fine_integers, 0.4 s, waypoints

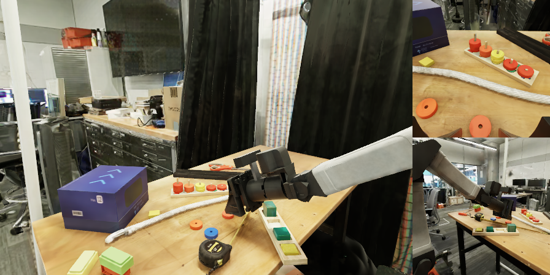R 454 18 37, 91 4 -41, 4 -100 0, 51. Camera 67 476 393, 72 -66 -23, -68 -73 -2
45380,1842,3700,-26169,-502,-16928,5086

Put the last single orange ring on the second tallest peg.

46370,1885,3054,-26239,-512,-16816,5030
